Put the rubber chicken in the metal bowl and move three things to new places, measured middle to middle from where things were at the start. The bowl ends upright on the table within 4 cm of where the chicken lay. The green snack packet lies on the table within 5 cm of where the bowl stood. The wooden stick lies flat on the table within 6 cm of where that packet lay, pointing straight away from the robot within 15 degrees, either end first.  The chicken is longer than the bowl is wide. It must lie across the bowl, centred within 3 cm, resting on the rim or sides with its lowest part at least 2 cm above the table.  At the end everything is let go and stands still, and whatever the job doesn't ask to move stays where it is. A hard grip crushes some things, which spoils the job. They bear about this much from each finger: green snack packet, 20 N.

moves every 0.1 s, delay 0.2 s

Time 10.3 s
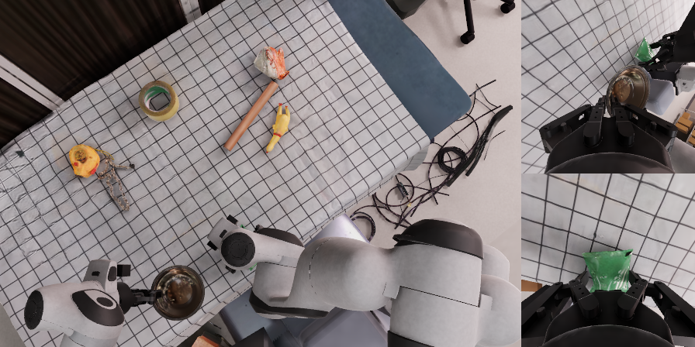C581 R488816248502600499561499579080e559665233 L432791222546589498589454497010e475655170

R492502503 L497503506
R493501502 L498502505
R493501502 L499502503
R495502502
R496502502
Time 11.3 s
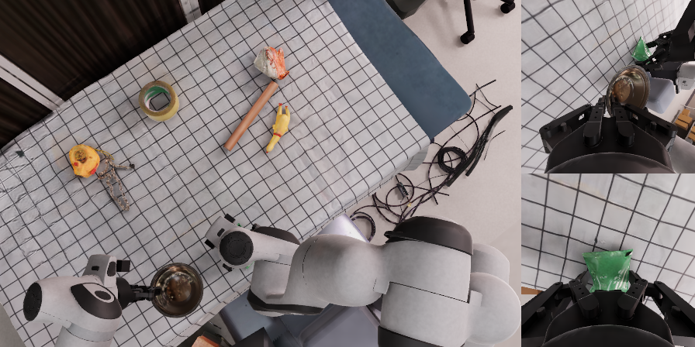C581 R486818249500600499562500579080e556667234 L431792223547588496588453495010e473656173

L500498499
hold
hold
hold
hold
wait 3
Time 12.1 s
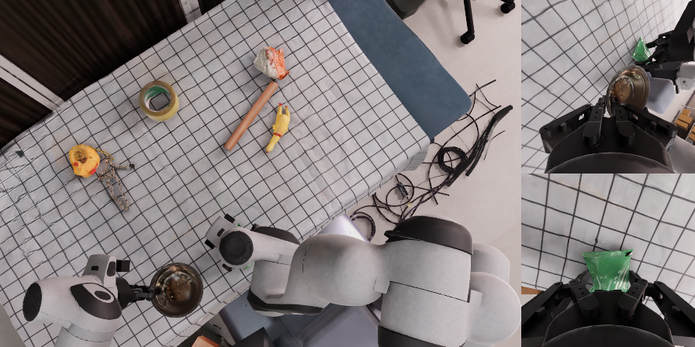C581 R486818249500600499562500579080e556667234 L431792224547588497588453495010e474656173

hold
L502501499
L502501499
L502501499
hold
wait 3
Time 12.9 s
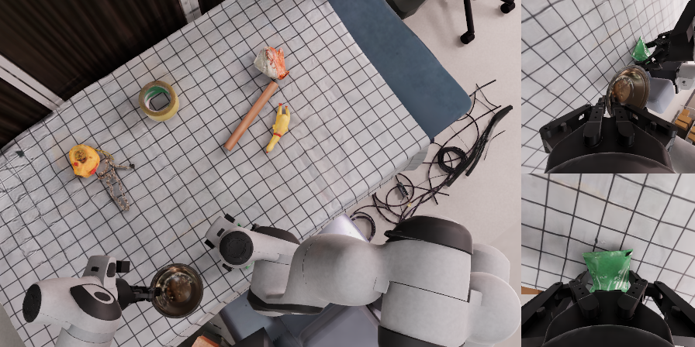C581 R486818249500600499562500579080e556667234 L431792223547588497588453495010e474656172

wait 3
R501499500500501500505
R501499500500501500505
hold
hold
R501489500
R501479500
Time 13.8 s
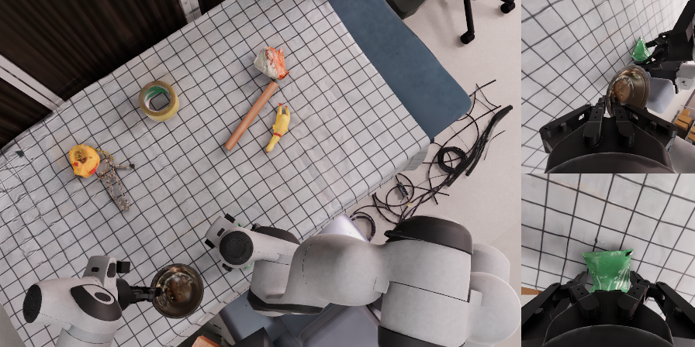C581 R486818249500600499562500578085e557666234 L431791223547588497588453495010e474656172

R502457503500501500500
R503437507500503500500
R505430524500512500500
R507430540500520500500
R509449556499528500500
R509468567499532500500
